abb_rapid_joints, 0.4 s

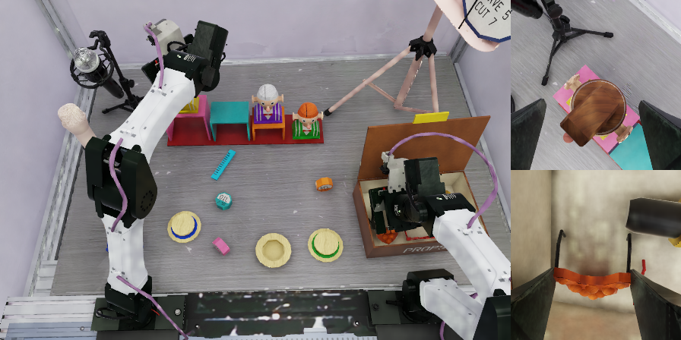R joints 4 56 28 -35 -8 -4, 190 -269 49, 43 18 -89, 20 -97 -10, 68. L joints -23 116 112 -50 -52 -50, 495 225 225, 63 59 -50, 69 -72 2, 86. Camera -167 13 957, 49 3 -87, -2 -100 -4
T_ROB_R: MoveAbsJ [4.5,56.2,27.5,-35.0,-8.2,-4.0], vmax, fine, tool0;
T_ROB_R: g_MoveTo 67.8;
T_ROB_L: MoveAbsJ [-22.9,116.1,112.1,-49.6,-52.2,-49.6], vmax, fine, tool0;
T_ROB_L: g_MoveTo 85.7;

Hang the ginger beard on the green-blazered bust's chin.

T_ROB_R: MoveAbsJ [4.1,53.4,34.0,-44.3,-8.2,-4.3], vmax, fine, tool0;
T_ROB_R: g_MoveTo 27.0;
T_ROB_L: MoveAbsJ [-22.0,104.9,112.7,-56.6,-45.8,-47.6], vmax, fine, tool0;
T_ROB_L: g_MoveTo 86.8;
